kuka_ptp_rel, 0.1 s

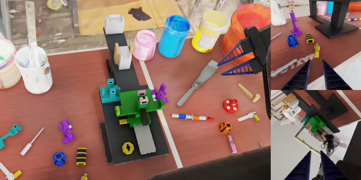R joints -39 -83 33 -91 -141 72 -37, 355 -201 344, 6 80 -60, -75 -36 -55, 25. L joints 17 42 -47 -73 30 -50 97, 198 212 24, 84 -48 -26, -50 -87 0, 32. Camera 38 198 856, 49 -26 -83, -28 -95 14

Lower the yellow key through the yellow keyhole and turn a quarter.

R: PTP_REL {A1 -0.24, A2 0.03, A3 0.07, A4 -0.25, A5 0.23, A6 -0.07, A7 0.26}
R: GRIP(25.1)
L: PTP_REL {A1 0.12, A2 0.08, A3 0.10, A4 -0.11, A5 0.08, A6 0.14, A7 0.08}
L: GRIP(32.0)
